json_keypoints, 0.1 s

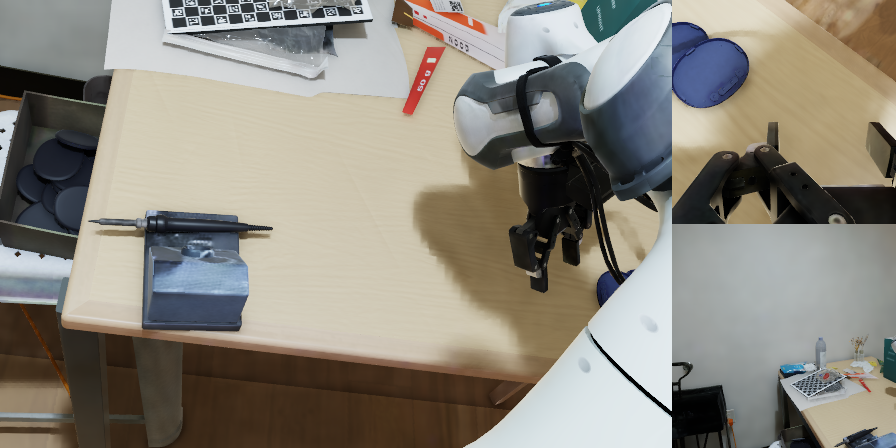R 324 -463 61, -58 -21 -79, -35 94 1, 65. Camera 39 193 867, 42 -40 -82, -34 -90 26
{"arm": {"points": [392.9, -438.0, 155.5, 338.5, -502.6, 60.3, 309.1, -423.0, 60.9]}}

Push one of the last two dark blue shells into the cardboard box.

{"arm": {"points": [375.4, -481.2, 160.1, 318.9, -541.9, 63.6, 295.0, -460.7, 63.6]}}
